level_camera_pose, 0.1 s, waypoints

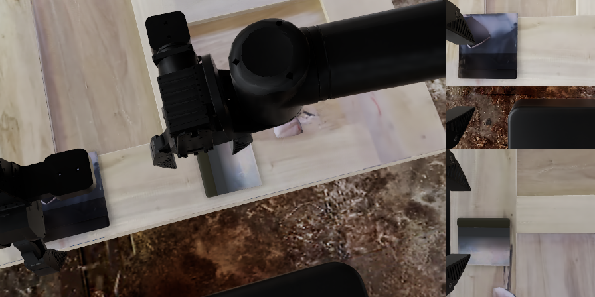R -31 705 195, 0 100 -1, 97 0 25, 86. L -249 706 86, 0 100 0, 25 0 -97, 86. Camera 797, 0 96 28, 100 0 0
R492676299500600499597500525086 L438676272500600500525500403086

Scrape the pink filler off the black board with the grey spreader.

R492676299500600499597500525087 L438676272501600500525500403087
